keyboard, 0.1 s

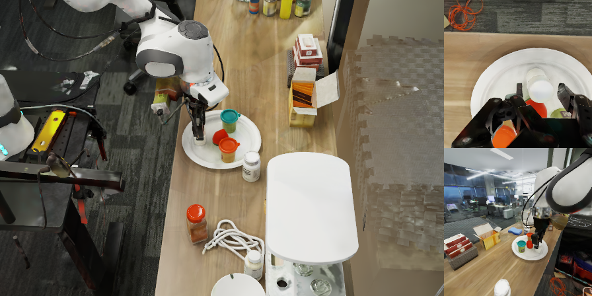R -61 1095 961, 1 100 0, 5 0 100, 46. Camera 1147, 0 77 63, 100 0 0

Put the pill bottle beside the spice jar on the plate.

> d5 r16 s4 z16
